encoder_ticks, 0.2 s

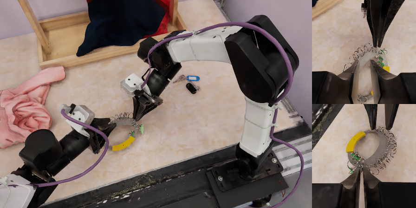R joints 28 105 68 -52 -59 -92, 229 -40 88, -40 77 -50, 88 48 4, 6. L joints -45 77 9 61 14 1, 217 39 117, 53 -84 -11, -85 -53 1, 20. Camera -118 3 724, 50 -15 -85, -30 -95 -1
2363,3239,2822,1452,1372,1003,6,1540,2920,2150,2747,2203,2057,20

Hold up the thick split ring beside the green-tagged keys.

2390,3264,2872,1437,1389,1034,0,1533,2993,2138,2831,2217,2066,20
